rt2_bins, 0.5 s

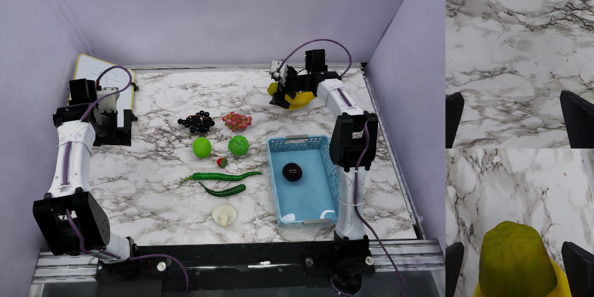R 588 -165 89, 39 75 -53, 91 -24 33, 88. L 333 356 173, 45 -2 -89, -3 -100 1, 89. Camera -145 47 964, 49 -2 -87, -3 -100 0

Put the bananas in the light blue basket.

0 128 128 127 128 128 128 0 128 128 128 128 128 128 0
